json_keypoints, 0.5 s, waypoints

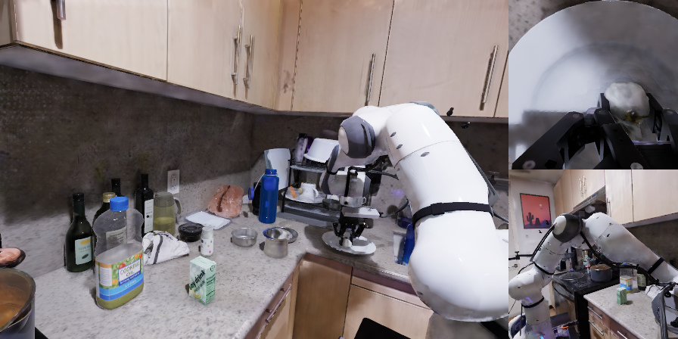R 332 -570 22, -3 1 -100, 82 57 -2, 38. Camera 96 488 470, 57 -81 -16, -81 -58 7
{"arm": {"points": [335.2, -571.2, 141.9, 308.2, -586.9, 22.4, 355.7, -553.5, 21.4]}}

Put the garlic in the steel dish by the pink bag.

{"arm": {"points": [333.4, -571.1, 142.2, 325.0, -576.9, 22.2, 341.4, -565.4, 22.1]}}
